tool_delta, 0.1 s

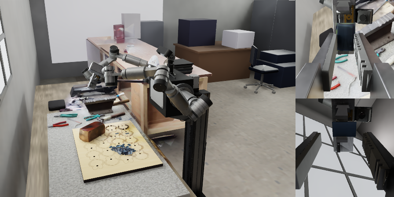R -307 436 1617, 33 -34 -88, 36 -82 45, 37. L -290 423 1578, -33 34 88, 87 47 14, 15. Base. Head 0 51. Camera 835, 0 34 94, 100 0 0

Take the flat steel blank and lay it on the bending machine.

R502500511500500500499 L500500500500500500493 B500500500 E500500
